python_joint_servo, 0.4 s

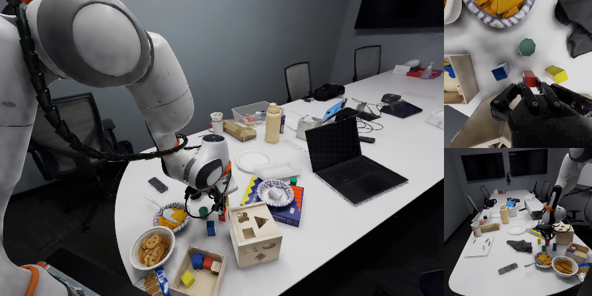R joints -20 35 2 -132 -6 167 72, 481 -150 53, 0 0 -100, 100 8 0, 30. Camera 33 -380 683, 76 35 -55, 38 -92 -7
arm.servo_j([-0.349, 0.615, 0.030, -2.300, -0.109, 2.923, 1.258])
arm.gripper.move(0.030)

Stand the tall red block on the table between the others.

arm.servo_j([-0.350, 0.619, 0.029, -2.299, -0.111, 2.927, 1.258])
arm.gripper.move(0.047)
